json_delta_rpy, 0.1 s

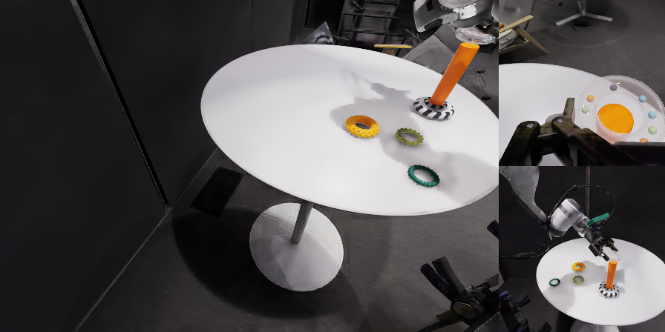R 616 -239 220, 8 -85 -51, -100 -9 0, 84. Camera 285 530 415, 62 -30 -73, -43 -90 1

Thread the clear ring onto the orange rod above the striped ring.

{"arm": {"position": {"x": -0.6, "y": -1.9, "z": -2.2}, "grip": 0.50}}
